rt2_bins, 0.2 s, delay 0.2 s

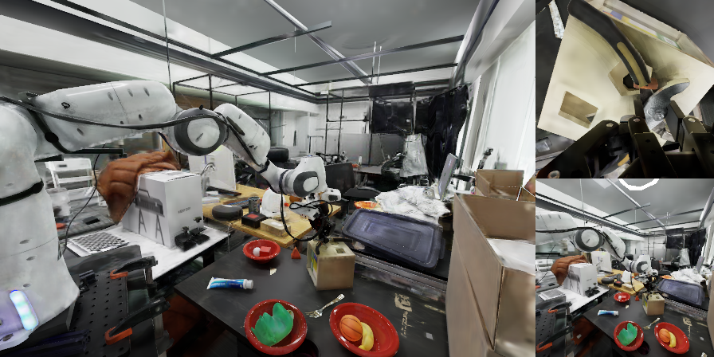R 818 -31 160, 18 -8 -98, 9 99 -6, 26. Camera 169 -563 574, 56 80 -20, 82 -57 0

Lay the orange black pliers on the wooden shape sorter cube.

0 128 129 128 129 128 128 146
